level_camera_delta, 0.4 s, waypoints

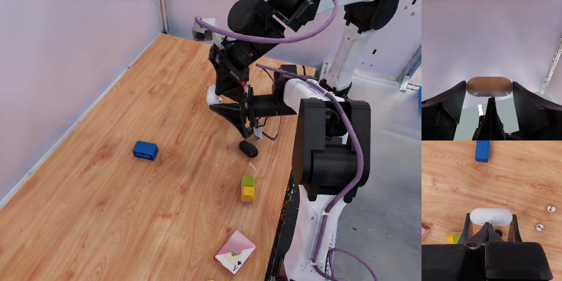R 20 450 504, -70 72 5, 11 4 99, 0. L 18 487 506, -96 25 12, -13 -4 -99, 68. Camera 700, 0 79 61, 100 0 0

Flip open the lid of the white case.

R498500500500501501500 L500501500500500501483
